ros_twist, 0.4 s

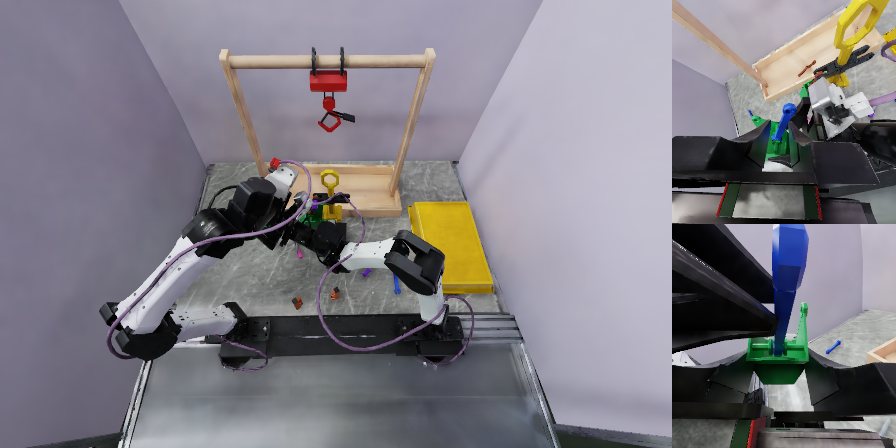R 236 209 287, 36 88 31, 86 -20 -46, 70. L 254 161 362, 85 -19 -50, -37 -88 -30, 30. Camera -184 0 968, 53 -1 -85, -1 -100 0

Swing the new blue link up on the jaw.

right_twist: {linear: {x: -0.011, y: -0.017, z: 0.010}, angular: {x: 0.03, y: -0.01, z: 0.00}}
right_gripper: {position: 0.029}
left_twist: {linear: {x: -0.070, y: -0.053, z: -0.061}, angular: {x: 0.00, y: 0.10, z: -0.26}}
left_gripper: {position: 0.030}
